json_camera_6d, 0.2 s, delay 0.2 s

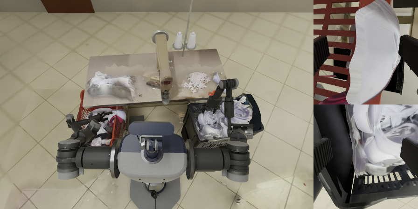R 399 63 1352, -3 56 83, 100 3 1, 74. L -402 96 1561, 85 -22 49, 28 -59 -76, 74. Camera 1200, -1 -49 -87
{"right": {"position": [0.399, 0.063, 1.352], "rotation": [0.015, -0.828, 0.561, 1.000, 0.028, 0.014], "gripper": 0.074}, "left": {"position": [-0.402, 0.096, 1.561], "rotation": [-0.450, -0.779, 0.438, 0.285, -0.589, -0.756], "gripper": 0.074}}

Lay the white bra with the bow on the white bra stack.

{"right": {"position": [0.398, 0.061, 1.352], "rotation": [0.015, -0.828, 0.561, 1.000, 0.028, 0.014], "gripper": 0.074}, "left": {"position": [-0.403, 0.095, 1.560], "rotation": [-0.449, -0.781, 0.434, 0.292, -0.587, -0.755], "gripper": 0.055}}
